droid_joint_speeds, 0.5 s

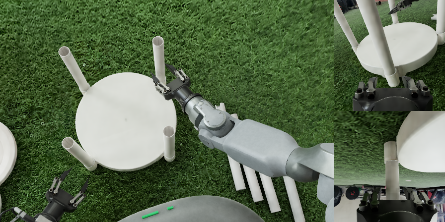R joints -33 65 -39 55 -131 -20 -14, 616 -103 108, 87 31 -38, -34 94 -1, 50. L joints 80 -62 -19 -74 5 -18 22, 371 206 67, 68 -52 -52, -70 -68 -24, 55. Camera 119 8 1248, 30 -8 -95, -26 -96 0

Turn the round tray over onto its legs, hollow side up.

[0.00, 0.00, 0.00, 0.00, 0.00, -0.01, 0.00, 0.49, 0.02, 0.08, 0.11, -0.05, 0.65, -0.17, -0.41, 0.42]
